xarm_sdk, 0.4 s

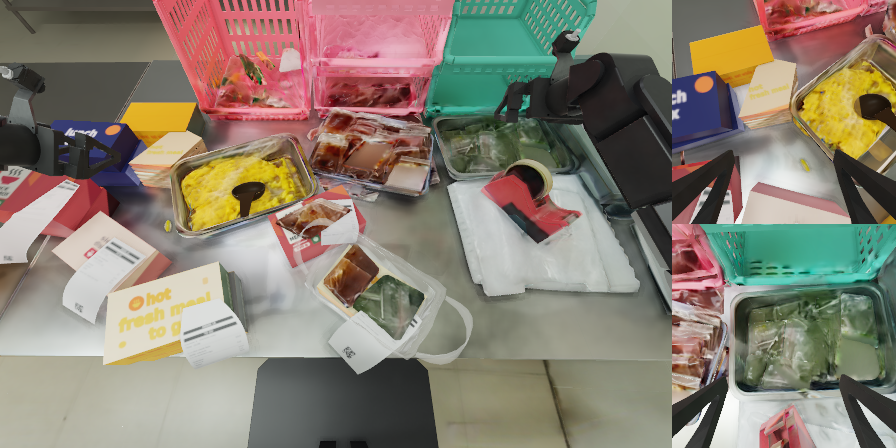R 688 -354 176, 57 6 -82, 3 -100 -6, 98. L 556 448 202, 63 -20 -75, -30 -95 0, 85. Base. Camera 218 23 549, 49 0 -87, 1 -100 0
right.set_servo_cartesian([687.6, -354.0, 176.4, -176.1, -34.7, -0.8])
right.set_gripper_position(830)
left.set_servo_cartesian([556.1, 447.9, 202.0, -179.7, -41.2, -17.7])
left.set_gripper_position(724)
base.move(0.0, 0.0, 0.0)

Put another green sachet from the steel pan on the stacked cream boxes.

right.set_servo_cartesian([734.3, -397.3, 105.6, -175.5, -33.1, -7.0])
right.set_gripper_position(836)
left.set_servo_cartesian([559.7, 467.0, 202.6, -180.1, -42.1, -15.4])
left.set_gripper_position(732)
